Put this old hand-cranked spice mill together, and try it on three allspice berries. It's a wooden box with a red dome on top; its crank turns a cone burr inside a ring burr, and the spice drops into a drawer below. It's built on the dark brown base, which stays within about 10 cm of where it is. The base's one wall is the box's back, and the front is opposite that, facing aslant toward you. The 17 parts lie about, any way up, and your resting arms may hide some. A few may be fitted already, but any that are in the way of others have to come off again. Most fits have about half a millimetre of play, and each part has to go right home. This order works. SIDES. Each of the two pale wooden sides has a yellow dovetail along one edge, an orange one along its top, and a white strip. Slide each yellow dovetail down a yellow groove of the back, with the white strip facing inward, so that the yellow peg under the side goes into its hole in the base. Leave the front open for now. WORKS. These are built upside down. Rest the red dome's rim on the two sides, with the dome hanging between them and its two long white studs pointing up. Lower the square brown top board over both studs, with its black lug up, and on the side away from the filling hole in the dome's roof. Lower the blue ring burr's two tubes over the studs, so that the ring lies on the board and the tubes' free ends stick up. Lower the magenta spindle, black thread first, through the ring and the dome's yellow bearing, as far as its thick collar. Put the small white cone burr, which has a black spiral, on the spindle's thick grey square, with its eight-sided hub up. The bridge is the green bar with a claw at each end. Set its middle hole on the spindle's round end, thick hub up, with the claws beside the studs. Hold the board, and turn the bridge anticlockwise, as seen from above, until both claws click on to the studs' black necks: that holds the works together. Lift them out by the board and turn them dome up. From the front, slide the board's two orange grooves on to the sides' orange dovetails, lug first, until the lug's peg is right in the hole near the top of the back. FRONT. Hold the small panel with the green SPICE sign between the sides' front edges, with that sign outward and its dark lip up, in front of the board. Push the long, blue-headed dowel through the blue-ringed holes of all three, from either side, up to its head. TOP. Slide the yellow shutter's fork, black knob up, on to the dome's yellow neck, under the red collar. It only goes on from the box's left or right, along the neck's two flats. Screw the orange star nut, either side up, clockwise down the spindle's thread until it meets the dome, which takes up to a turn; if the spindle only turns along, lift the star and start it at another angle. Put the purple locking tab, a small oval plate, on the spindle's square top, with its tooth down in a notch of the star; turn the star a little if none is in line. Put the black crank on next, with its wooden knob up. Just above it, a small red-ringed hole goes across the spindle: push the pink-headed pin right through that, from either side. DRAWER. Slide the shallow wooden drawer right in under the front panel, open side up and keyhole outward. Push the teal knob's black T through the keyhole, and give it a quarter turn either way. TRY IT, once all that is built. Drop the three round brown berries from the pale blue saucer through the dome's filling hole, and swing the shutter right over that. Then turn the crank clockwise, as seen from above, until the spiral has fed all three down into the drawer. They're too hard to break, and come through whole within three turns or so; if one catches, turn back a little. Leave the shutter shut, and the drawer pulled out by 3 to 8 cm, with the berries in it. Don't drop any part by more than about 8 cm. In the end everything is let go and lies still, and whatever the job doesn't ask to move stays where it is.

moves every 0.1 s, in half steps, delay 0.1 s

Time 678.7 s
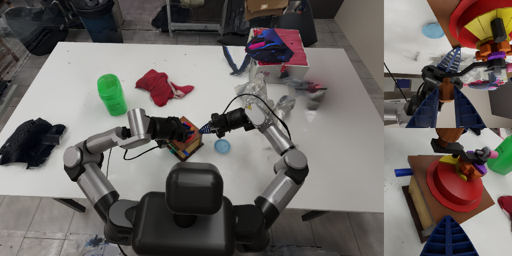C556 R512729399417556502474458587000e596690336 L504704385566565538450499587020e400686343

R504508498 L485498490
R504508498 L485500490
R503508496 L489500492
R503508496 L486500494
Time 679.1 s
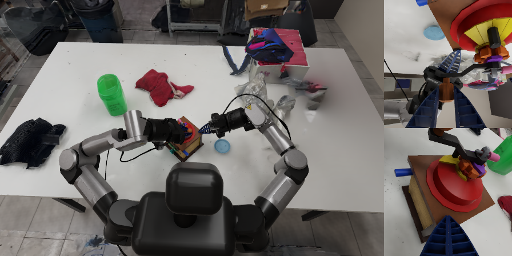C556 R512729399417556502474458587000e596690336 L501704383566565538450500587020e397686340

R504508498 L483500493
R504508498 L483500493e487510489
R503508496 L483500493e488510490
R503508496 L486500496
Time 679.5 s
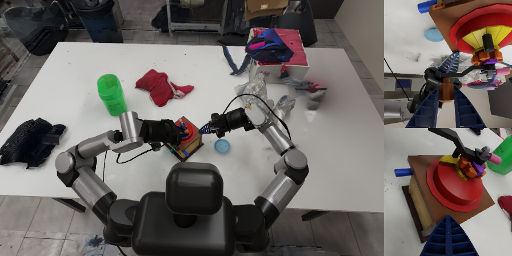C556 R512729399417556502474458587000e596690336 L498704382566565538450499587020e394686338

R504508498 L486500499
R504508498 L486500499
R503508496 L486500499
R503508496 L486500499
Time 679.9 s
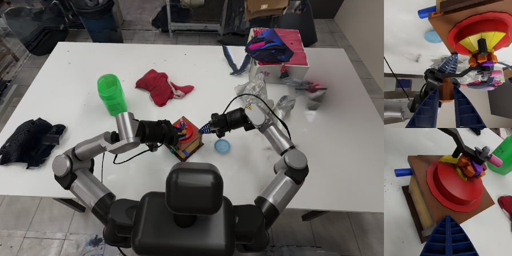C556 R512729399417556502474458587000e596690336 L495704381566565538450499587020e392687336

R504508498 L488500499
R504508498 L488500499
R503508496 L491500500
R503508496 L494500501
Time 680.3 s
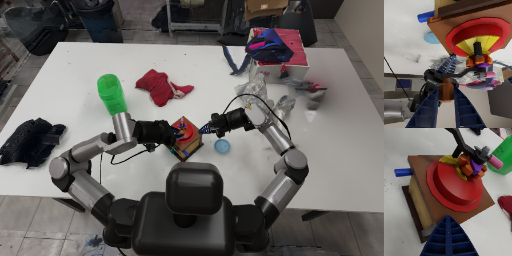C556 R512729399417556502474458587000e596690336 L492704381566565538450499587020e390686334

R504508498 L494500501
R504508498 L492500502
R503508496 L490500503
R503508496 L490500503
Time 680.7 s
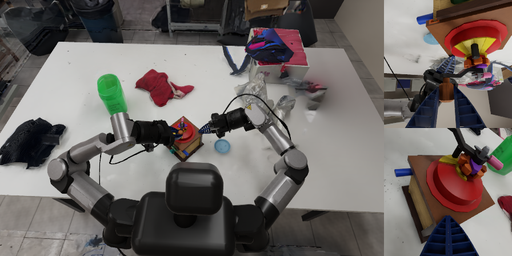C556 R512729399417556502474458587000e596690336 L491704381566565538450499587020e389686332

R504508498 L490500503
R504508498 L492500502
R503508496 L492500502
R503508496 L492500502
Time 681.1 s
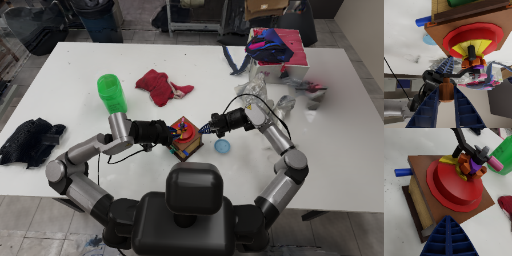C556 R512729399417556502474458587000e596690336 L489704381566565538450499587020e388686331

R504508498 L490500503
R504508498 L495500503
R503508496
R503508496
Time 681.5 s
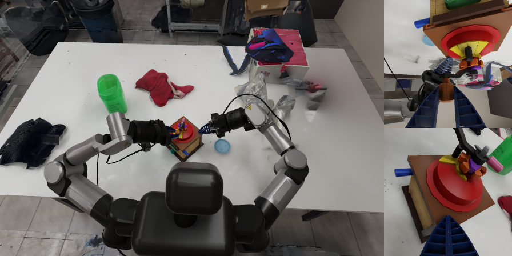C556 R512729399417556502474458587000e596690336 L488704381566565538450499587020e387686330

R504508498
R504508498
R503508496
R503508496
R504508498
R504508498
R503508496
R503508496 L500500500500500500514
R504508498 L500500500500500500514
R504508498 L500500500500500500512
R503508496
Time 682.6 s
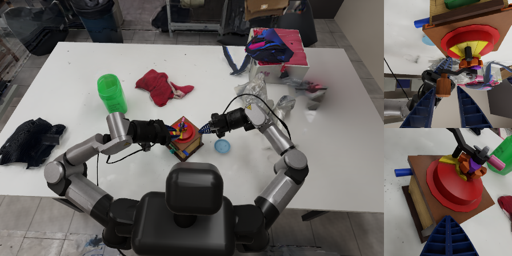C556 R512729399417556502474458587000e596690336 L488704382566565538450499587032e387686330

R503508496
R504508498
R504508498
R503508496
R503508496
R504508498
R504508498
R503508496
R503508496
R504508498
R504508498
R510486497 L484480486497500499500
R518466500500500500500 L469458471496500497500
R520460503 L468468474495498496500
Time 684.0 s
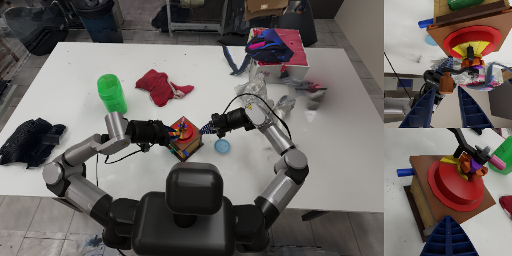C556 R513729398418557501473459587000e596689336 L486701379567565537451501587033e386685328

R517464502 L476494476491496496500
R516470501 L481508476489498497500
R517468502 L483504477491498496500
R517468502 L483504477491498496500
